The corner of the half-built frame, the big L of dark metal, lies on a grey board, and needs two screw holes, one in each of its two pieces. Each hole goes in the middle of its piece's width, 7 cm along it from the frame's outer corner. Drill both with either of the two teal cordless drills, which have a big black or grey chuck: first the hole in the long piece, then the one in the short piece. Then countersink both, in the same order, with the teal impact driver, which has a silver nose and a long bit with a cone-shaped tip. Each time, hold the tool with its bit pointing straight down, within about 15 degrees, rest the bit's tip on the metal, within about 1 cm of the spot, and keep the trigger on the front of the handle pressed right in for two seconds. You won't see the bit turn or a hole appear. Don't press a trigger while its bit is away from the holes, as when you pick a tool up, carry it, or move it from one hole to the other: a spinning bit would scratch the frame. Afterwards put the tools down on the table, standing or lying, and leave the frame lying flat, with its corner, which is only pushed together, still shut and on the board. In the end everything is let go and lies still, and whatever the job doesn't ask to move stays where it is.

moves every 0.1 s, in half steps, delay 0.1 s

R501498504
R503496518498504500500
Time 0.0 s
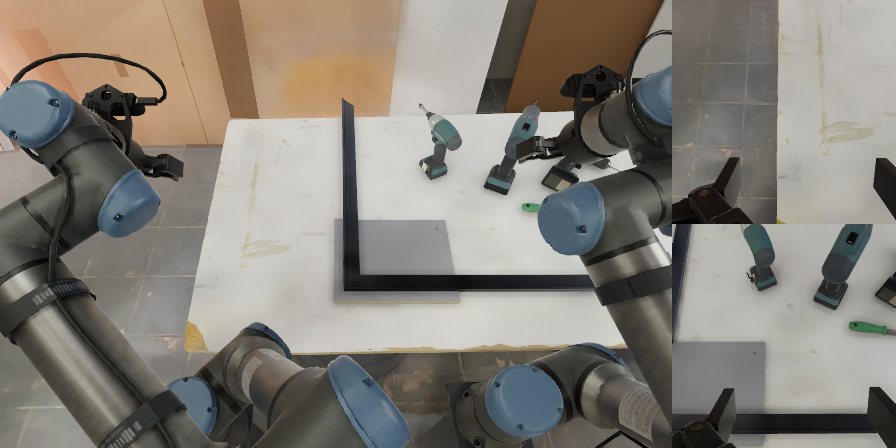C556 R593638385499586551600501500087 L409640377497588548600503502088

R508490537494508501500
R513488561490514502500
R522488579488516502500
R530496601486520502500
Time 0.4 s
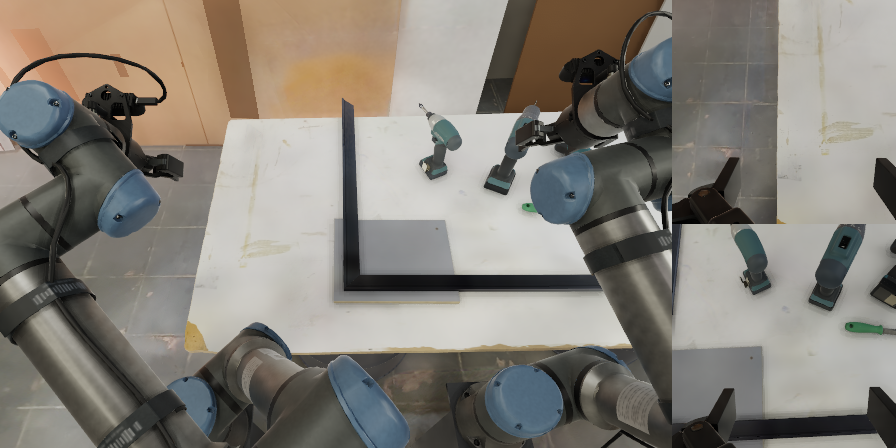C556 R595636392501588548600502495087 L409640377497588548600503502088

R542504617484524504500
R555518633483528505500
R571534645481528507500
R586552653479530507500
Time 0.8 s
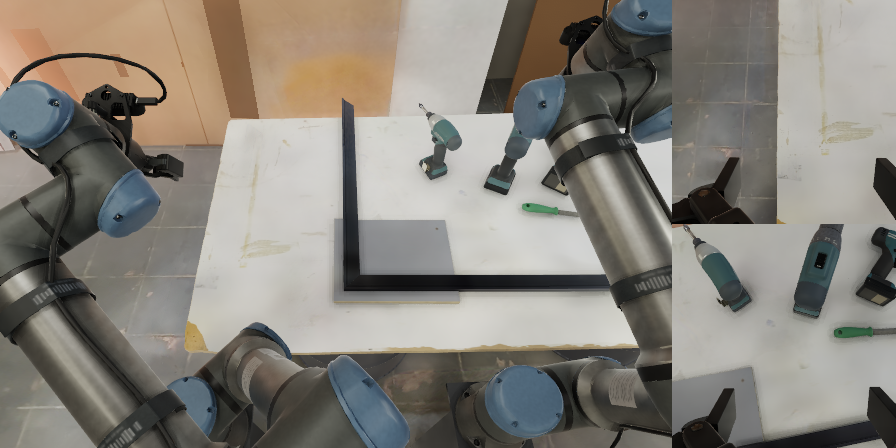C556 R603637414506592538598503479087 L409640377497588548600503502088

R605572654479532507500
R622594649479532507500
R635616639481532509500
R647632625481532511500
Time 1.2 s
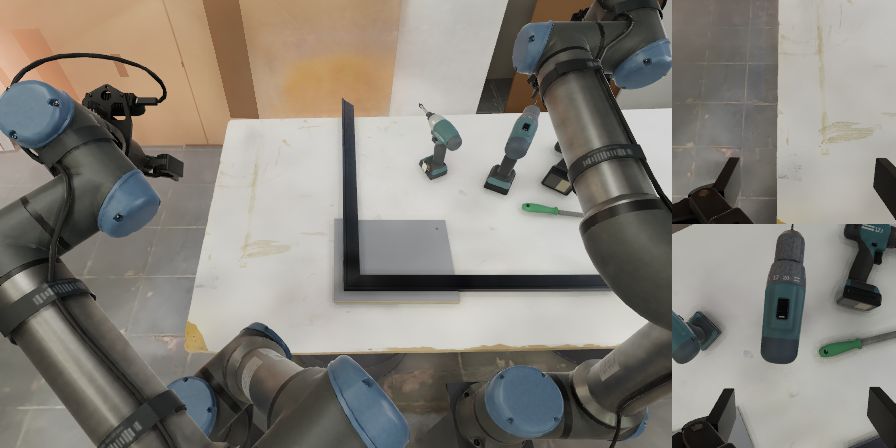C556 R622651442507597524592503460087 L409640377497588548600503502088

R650644608481532511500
R654650590481530511500
R646652568483528509500
R637646548487526508500
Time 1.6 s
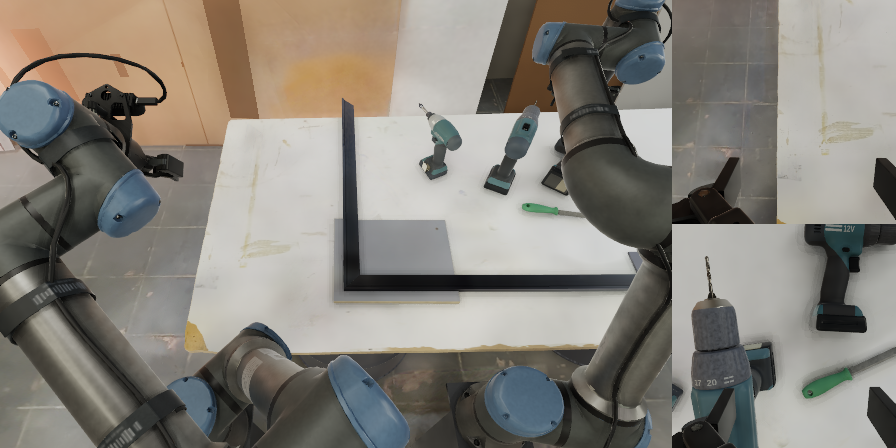C556 R650677461504599512582503442087 L409640377497588548600503502088

R620634532489522508500
R600614519491518507500
R575586511493512505500
R545554503496508503500
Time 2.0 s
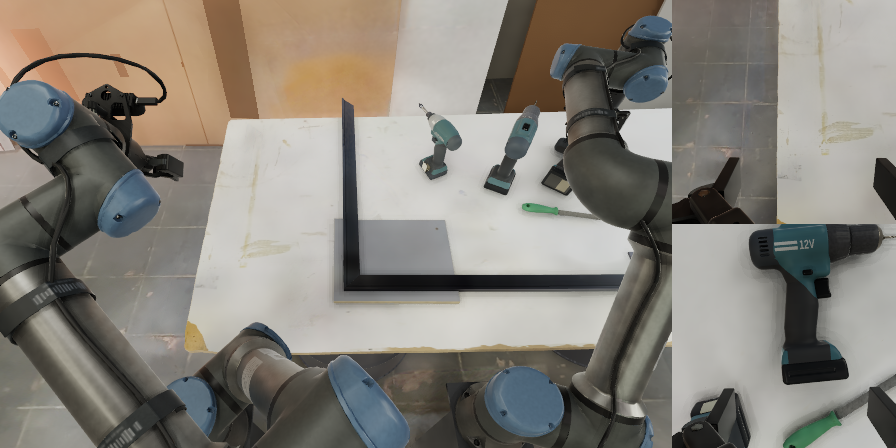C556 R671700467501600505573503432087 L409640377497588548600503502088

R518526501
R504508501
R500504500
hold
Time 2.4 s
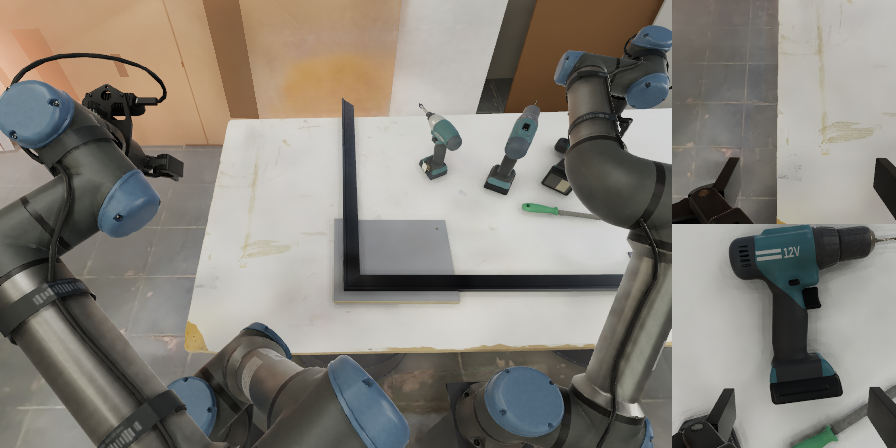C556 R674704467500600504571502430087 L409640377497588548600503502088

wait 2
R503518504494500501500
R504556510484502504500
R504606516472502504500
R502646514462502506500
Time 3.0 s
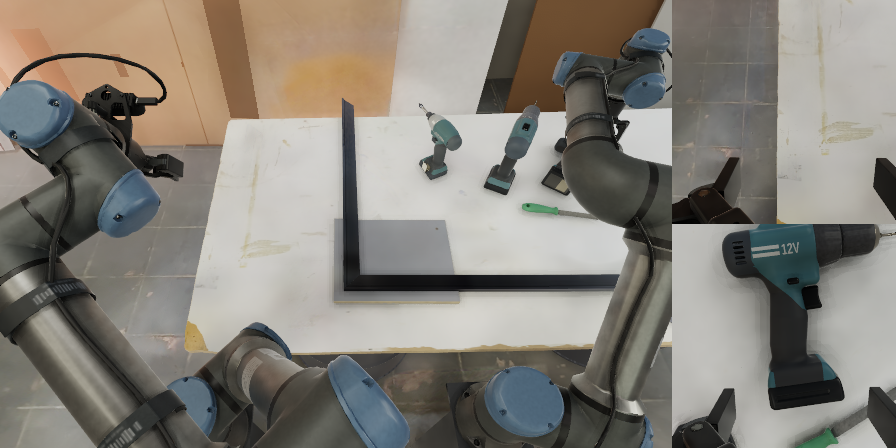C556 R675711468499600498571499429087 L409640377497588548600503502088

R497658505458502506500
R495642493464502506500
R494598489476500504500
R497546494488500502500
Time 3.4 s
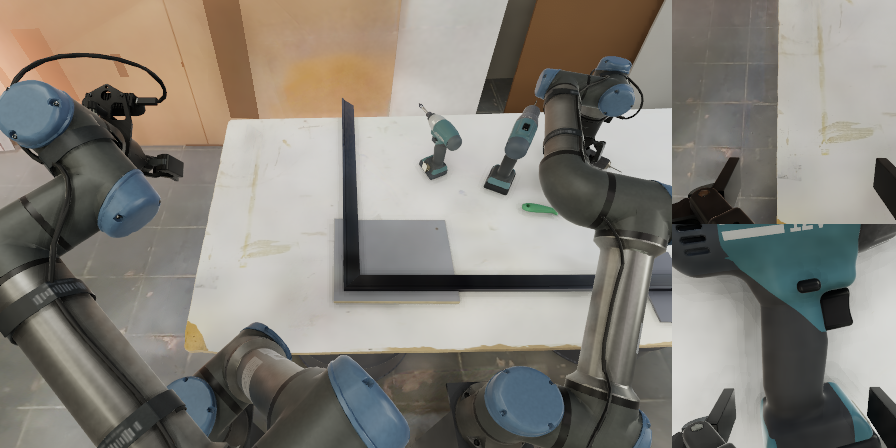C556 R675737469495597475570486430087 L409640377497588548600503502088

R498510500
hold
hold
hold
